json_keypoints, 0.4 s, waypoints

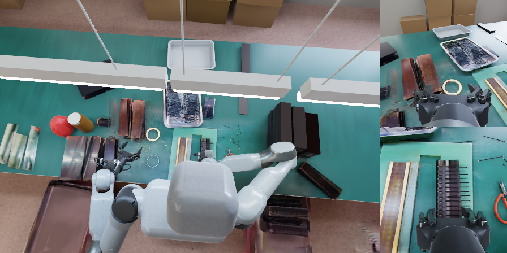R 279 -95 42, 31 2 -95, 7 -100 0, 64. L 294 326 208, 78 -23 -58, -28 -96 1, 89. Camera 32 -9 1386, 32 2 -95, 8 -100 1
{"right": {"points": [242.0, -97.6, 156.2, 275.6, -53.2, 41.8, 281.7, -137.3, 42.0]}, "left": {"points": [200.5, 353.6, 277.9, 278.7, 273.1, 208.7, 309.6, 378.0, 208.0]}}

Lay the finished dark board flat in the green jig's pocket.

{"right": {"points": [248.8, -65.5, 154.0, 284.6, -28.5, 39.8, 287.6, -100.5, 40.1]}}
